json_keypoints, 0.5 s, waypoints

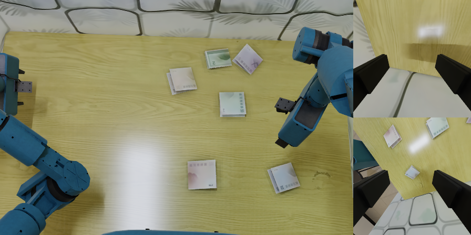R 342 -233 236, -14 12 -98, 85 -49 -19, 67. L 467 428 99, 30 2 -95, -95 1 -30, 72. Camera 66 5 1229, 28 1 -96, 4 -100 0
{"right": {"points": [359.7, -247.6, 353.9, 305.0, -211.6, 244.2, 379.7, -254.1, 227.9]}, "left": {"points": [431.0, 425.1, 213.2, 422.6, 428.0, 84.9, 510.5, 427.4, 112.2]}}

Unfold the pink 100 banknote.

{"right": {"points": [347.9, -189.8, 301.9, 294.3, -137.5, 198.5, 352.9, -197.1, 174.5]}, "left": {"points": [430.6, 427.2, 214.1, 422.4, 430.2, 85.9, 510.3, 429.7, 113.3]}}
